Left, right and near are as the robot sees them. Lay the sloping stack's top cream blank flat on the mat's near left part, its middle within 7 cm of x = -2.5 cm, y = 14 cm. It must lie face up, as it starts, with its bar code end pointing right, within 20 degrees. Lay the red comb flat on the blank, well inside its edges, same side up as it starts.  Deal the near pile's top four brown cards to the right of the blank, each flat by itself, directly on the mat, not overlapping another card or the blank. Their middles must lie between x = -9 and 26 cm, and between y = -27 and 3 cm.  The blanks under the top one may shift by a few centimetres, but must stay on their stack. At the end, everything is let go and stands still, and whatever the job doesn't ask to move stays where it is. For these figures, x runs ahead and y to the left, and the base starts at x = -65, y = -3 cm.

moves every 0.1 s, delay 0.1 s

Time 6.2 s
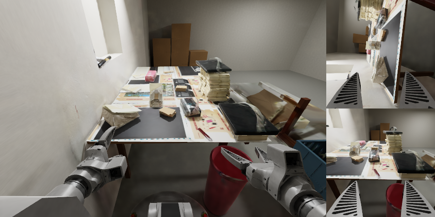C531 R573601339501538593600498500119e611546186 L454603354505532595513594467119e450578188 E500530

L537509548500501495500e473542559
L540511548500502498500e471538566
L539512545499502501500e470531571
L534514542498502504500e470524576
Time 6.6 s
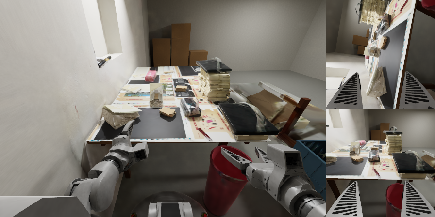C531 R573601339501538593600498500119e611546186 L471608371509533594519592466119e440593211 E500530

L524513540498500507500e470515579
L510513538499498511500e471507579
L493511537500496514500e471498577
L476508536501494516500e472490574
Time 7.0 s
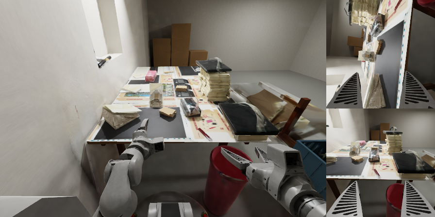C531 R573601339501538593600498500119e611546186 L482616385506538592510592461119e429599240 E500530

L460502536503492516500e473483568
L447495535505490516500e474478562
L436487533506488516500e477474556
L430479530507487515500e480473548
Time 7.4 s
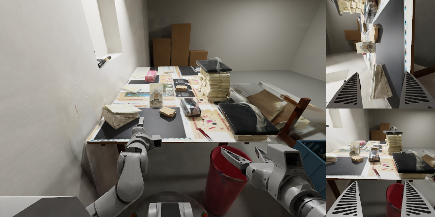C531 R573601339501538593600498500119e611546186 L468620396489536593494593464119e419593265 E500530

L431474526507487514500e482473540
L436472521507488512500e485475532
L446473516507490509500e487478524
L458477511506493506500e490483516
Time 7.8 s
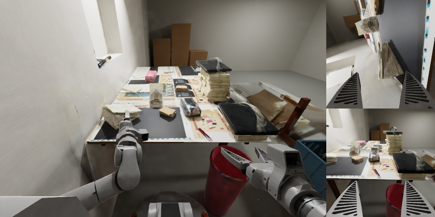C531 R573601339501538593600498500119e611546186 L444613404469524592483594469119e413584280 E500530

L474484507504496504500e493489509
L487492503502498502500e497495504
L496497501
L498499501
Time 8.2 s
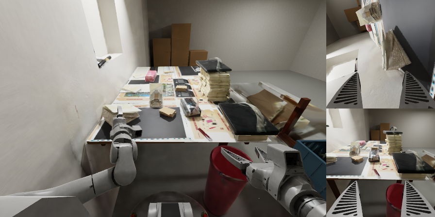C531 R573601339501538593600498500119e611546186 L435608406463519591480594472119e411580283 E500530

L498498501
L499498500
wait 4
Le503509489
Le507518478
L505507498e512523472
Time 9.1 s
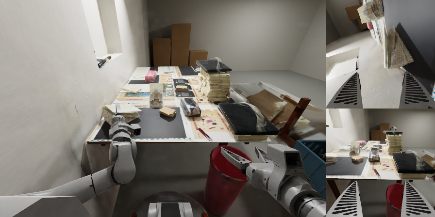C531 R573601339501538593600498500119e611546186 L433606407462517591481595474119e411581281 E500530

L503508498e515524470
L500505499e518525468
L498504498e521525466
L495505497e524525465
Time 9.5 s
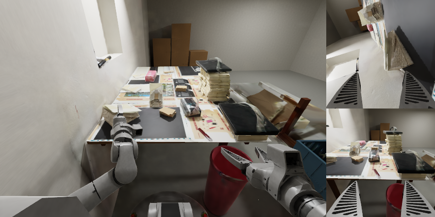C531 R573601339501538593600498500119e611546186 L436607407463518591480594474119e415588274 E500530

L493505497e527524464
L493505498e530522465
L493505498e533521466
L493505497e536519467
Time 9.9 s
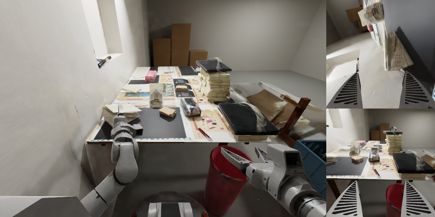C531 R573601339501538593600498500119e611546186 L436606407464518591480595474119e424595264 E500530

L493506497e532515472
L493505497
L492503498
L493500499
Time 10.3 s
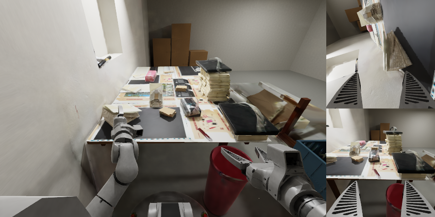C531 R573601339501538593600498500119e611546186 L436608407464519591481594473119e431599257 E500530

L495500500
L497501500
hold
hold
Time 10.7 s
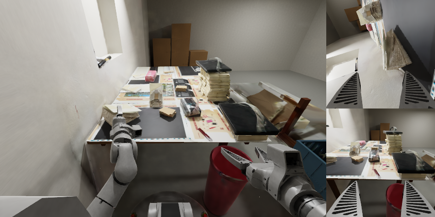C531 R573601339501538593600498500119e611546186 L435608407463519591480594473119e433600255 E500530

hold
hold
hold
L496503510500500500460
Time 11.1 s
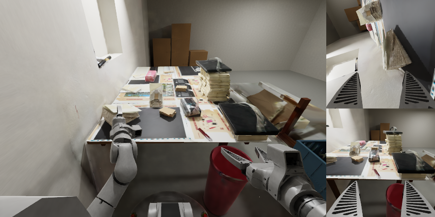C531 R573601339501538593600498500119e611546186 L435608407463519591480594473119e433600256 E500530

L492506520500500500460
L490508529500500499460
L489508532500500499460
L490507529500500500460
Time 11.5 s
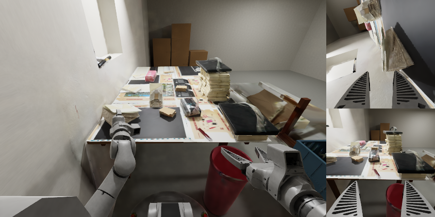C531 R573601339501538593600498500119e611546186 L431611415463519591480594473054e433599261 E500530

L495503517500500500478
L496503514500500499493
L495504516
L495504516
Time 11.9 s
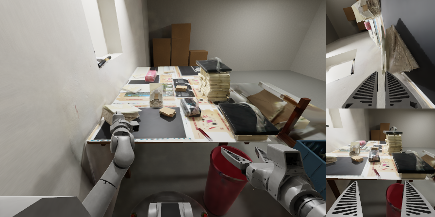C531 R573601339501538593600498500119e611546186 L429613422463519591480594472020e433598267 E500530

L497503513
L497503510
L497502508
L498502507
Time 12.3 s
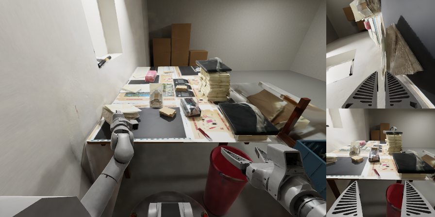C531 R573601339501538593600498500119e611546186 L427614426463519591480594473020e434597271 E500530

L499502506
L499502506
L498502506
L498502506
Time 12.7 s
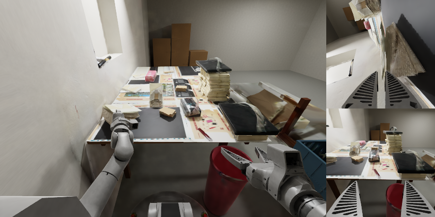C531 R573601339501538593600498500119e611546186 L426615429463519591480594473020e434596272 E500530

L499501504500500500480
L500500502500500500480
hold
hold
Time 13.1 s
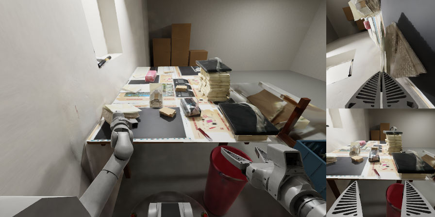C531 R573601339501538593600498500119e611546186 L426615430463519591480594473001e434596273 E500530

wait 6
L502496498
L503491497501500499499
L505487490504500497499
L505486484507499496499
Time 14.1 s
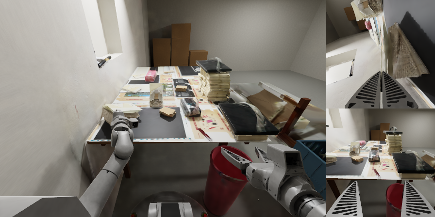C531 R573601339501538593600498500119e611546186 L427612429463518591482595474001e434596272 E500530

L505486480508499494499
L504487480508499494499
L501492487505499497499
L499499494
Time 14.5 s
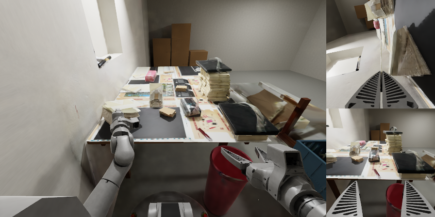C531 R573601339501538593600498500119e611546186 L430607423464511593488598484001e436599266 E500530

L498500498
L498499499
L498499499
hold
hold
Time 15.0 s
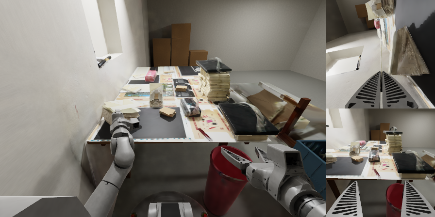C531 R573601339501538593600498500119e611547186 L430607422464510593489598484001e436599264 E500530

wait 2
R497503506497498499460 L498500489501503499499
R493506511494496497460 L497500478502505498499
R488507519491493495470 L497503468502507498499
R484508525488491494495e526540560 L498505464502509498499
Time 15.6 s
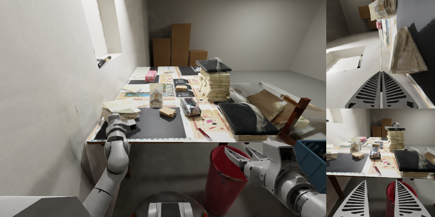C531 R572604341498545589600497503073e614550192 L428605416467509594491599488001e432599258 E500530

R488501519493493495500e517528544 L500505476500506500499
R490497523495493494500 L501505476500506500499
R487508525489492494500 L500503470502508498499
R493500523494494494500 L500504478501506499499
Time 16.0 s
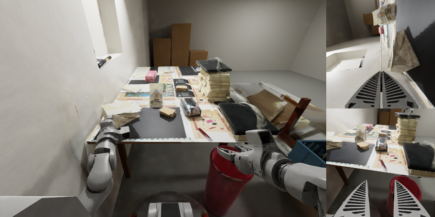C531 R566609347492559580599494514069e623559213 L426606405476507597493599491001e425598243 E500530

R494496526495493493500 L502506476500506499499
R488507525489491494500 L500503470502508498499
R494501522494493494500 L501505477501506499499
R495499525494494494500 L503509476500506499499
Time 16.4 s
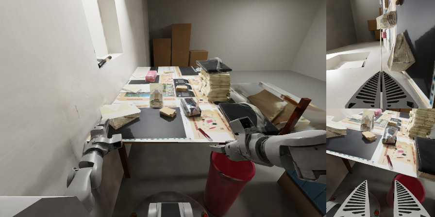C531 R562612355489569571596489525069e633553240 L424606395483504598495600495001e418593230 E500530

R486509524488492495500 L501506470502508498499
R496495528495495494500 L501507478500506499499
R489491535493492494500e478545569 L503513477500506499499
R483491545489489493500e467545591 L502514471502508498499
